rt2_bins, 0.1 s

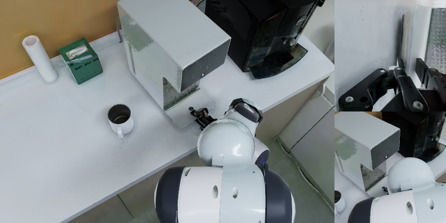R 556 -313 23, 85 11 -52, 52 6 85, 21. Camera 155 26 1019, 41 -23 -88, -48 -88 0

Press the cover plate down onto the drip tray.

0 131 129 128 128 128 128 192
